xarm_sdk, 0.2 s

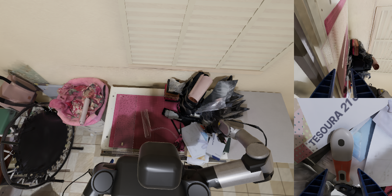R 336 -433 50, 13 8 -99, -50 86 0, 52. L 66 252 50, 94 -32 -14, 13 -4 99, 27. Camera 53 21 1173, 42 1 -91, 5 -100 1
right.set_servo_cartesian([336.2, -432.7, 49.9, 179.9, 8.9, -149.7])
right.set_gripper_position(435)
left.set_servo_cartesian([66.1, 252.3, 49.5, 98.1, 0.2, 71.1])
left.set_gripper_position(227)

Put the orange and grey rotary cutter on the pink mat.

right.set_servo_cartesian([336.3, -432.6, 36.3, 179.9, 8.5, -149.6])
right.set_gripper_position(432)
left.set_servo_cartesian([66.1, 252.2, 49.5, 98.1, 0.2, 71.1])
left.set_gripper_position(232)
